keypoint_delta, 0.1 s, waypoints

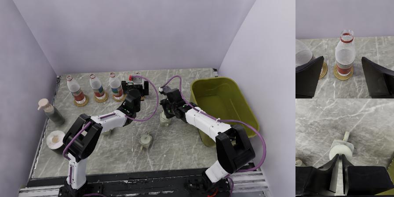R 101 844 491, -31 77 56, 88 0 48, 7. L -64 755 624, 0 3 100, 100 -1 0, 84. Camera 955, 0 82 57, 100 0 0

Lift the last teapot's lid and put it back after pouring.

R498507503508503501495503495 L499486487504508499495505499
